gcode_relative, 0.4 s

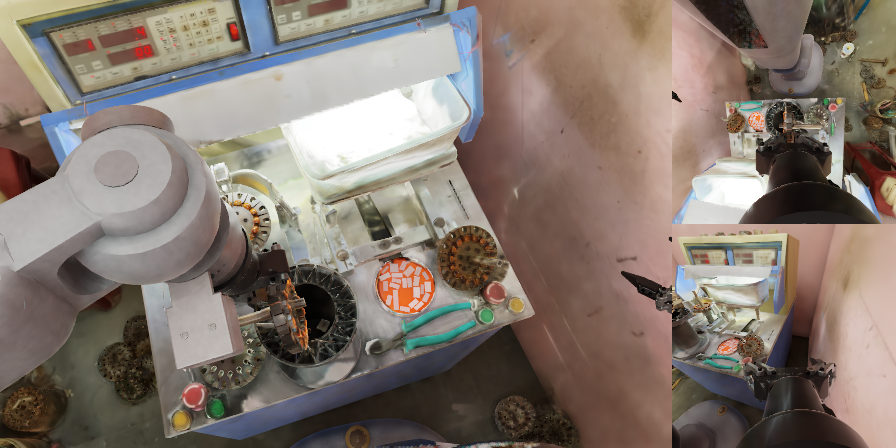R 295 -446 167, 74 30 -61, 37 -93 0, 101. L 297 99 281, 8 -17 -98, -9 98 -18, 13. Camera 118 54 832, 42 -8 -90, -18 -98 0

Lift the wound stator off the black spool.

T2 G91 G1 X0.2 Y1.1 Z6.9 A0.0 B0.0 C-0.3 S0.0
